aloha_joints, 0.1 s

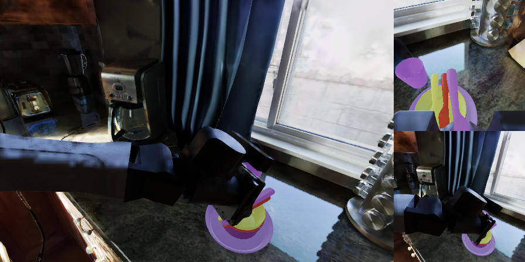R joints -38 102 88 -19 -13 -7, 421 -280 142, 79 -32 -52, -38 -92 -2, 19. Camera 131 -381 490, 68 56 -47, 64 -77 2
[-0.655, 1.773, 1.542, -0.337, -0.233, -0.120, 0.26]

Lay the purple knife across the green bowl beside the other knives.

[-0.655, 1.771, 1.524, -0.278, -0.221, -0.121, 0.00]
